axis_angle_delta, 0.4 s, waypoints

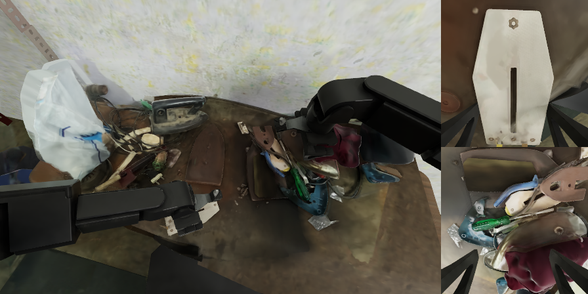R 497 -212 172, 1 0 -100, 100 0 1, 85. L 341 115 15, 0 0 -100, -94 -34 0, 79. Base. Camera 219 23 633, 50 -1 -87, 0 -100 1

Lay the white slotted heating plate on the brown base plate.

right position: 0.0 0.0 0.0; gripper: 8.4
left position: 0.6 -0.6 2.6; rotation: -0.02 0.14 0.99 7.2; gripper: 7.6
base: 0.0 0.0 0.0
